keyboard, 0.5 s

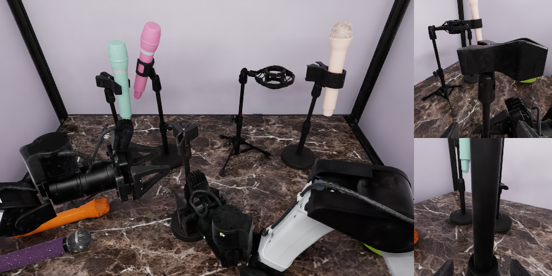R -52 527 431, -51 3 86, 86 -1 51, 55. L -102 394 400, 90 7 42, 42 -1 -91, 55. Camera 648, -1 64 77, 100 1 0

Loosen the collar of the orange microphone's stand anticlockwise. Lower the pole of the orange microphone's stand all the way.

L> d42 f4 w18
